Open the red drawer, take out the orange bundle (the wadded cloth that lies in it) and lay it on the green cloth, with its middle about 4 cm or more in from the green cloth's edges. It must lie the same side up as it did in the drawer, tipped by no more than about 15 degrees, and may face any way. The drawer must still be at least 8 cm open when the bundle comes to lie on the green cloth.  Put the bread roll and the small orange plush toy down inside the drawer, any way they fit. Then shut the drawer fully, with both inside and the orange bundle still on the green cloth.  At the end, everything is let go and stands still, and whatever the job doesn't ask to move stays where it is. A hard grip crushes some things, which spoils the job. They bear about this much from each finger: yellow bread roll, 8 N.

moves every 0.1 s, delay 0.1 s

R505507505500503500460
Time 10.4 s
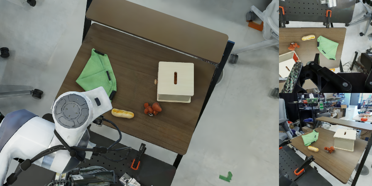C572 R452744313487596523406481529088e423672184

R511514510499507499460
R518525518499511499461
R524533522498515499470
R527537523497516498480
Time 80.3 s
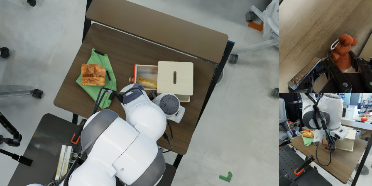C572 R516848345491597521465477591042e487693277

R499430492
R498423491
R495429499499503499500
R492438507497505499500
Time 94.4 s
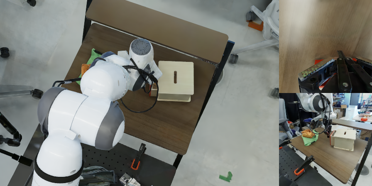C572 R502842375502600501505499600000e462697298

R516501498499499503500
R513501498499499503500
R510500498499499503500
R510500497499499503500
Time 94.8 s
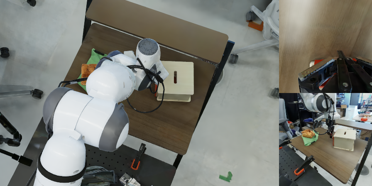C572 R508842375503600501505499600000e465698298

R510500497499499503500
R511500497499499503500
R511500497499499503500
R508500497499499503500
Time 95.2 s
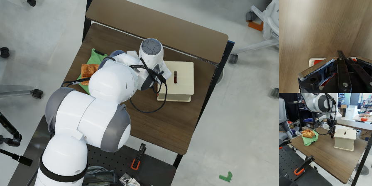C572 R511842375503600500505499600000e466699298

R505500497499499503500
R502500497499499503500
R502499497499499503500
R502499497
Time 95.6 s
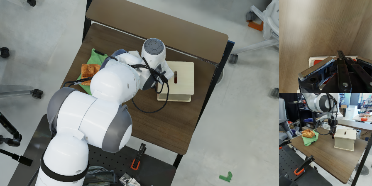C572 R512842375502600500505500600000e467700298

R502499497
R501500498
hold
hold
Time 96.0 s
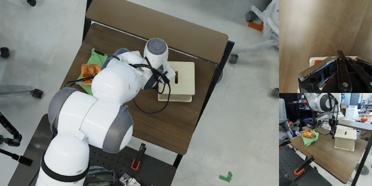C572 R513842374500600499504501600000e467700297

hold
R490494500500500500540
R481489500500500500540
R480470500500500500540
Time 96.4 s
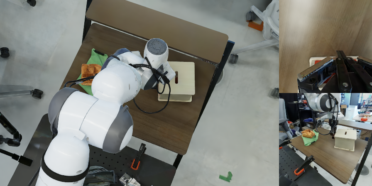C572 R512842374500600499504501600008e467700297

R480451499500500500540
R482435496500501500540
R485426493500501499540
R488435489499502499540
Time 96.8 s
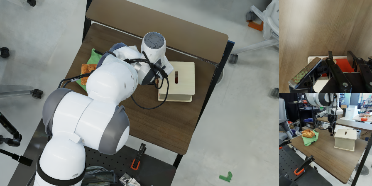C572 R509832377499600501502499600042e465695295

R490447486499502499540
R491468486498502498533
R493484486498502498524
R493494488498502498516
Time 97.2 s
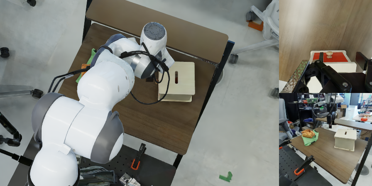C572 R508817377498600501502499600077e462686290

R494497489498502498507
R495497491499502498500
R496496492499502498500
R497495494
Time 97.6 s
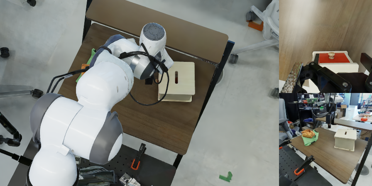C572 R507817376498600500503500600088e462685289

R498495496
R500496498
R501498499
hold
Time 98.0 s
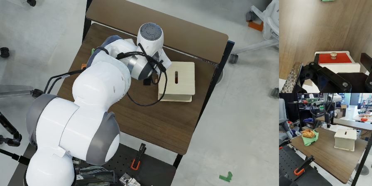C572 R506816374499600499504501600088e460683288

R502502501
R501502502
R501502503
R501502503
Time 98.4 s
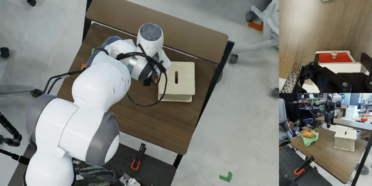C572 R506816374500600499504501600088e460683288

R501502503
R501502502
R500502502
R500502502
R500502502
R500502502
R500502502
R500501502
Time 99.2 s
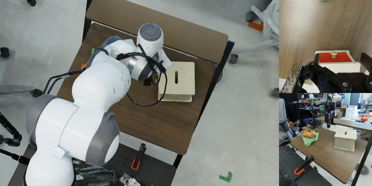C572 R506816374500600500504500600088e460683288

hold
hold
hold
hold
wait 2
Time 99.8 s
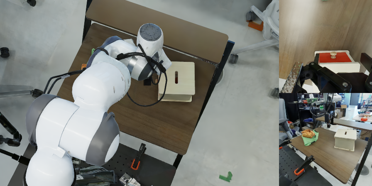C572 R506816374500600500504500600088e460683288

hold
hold
hold
hold
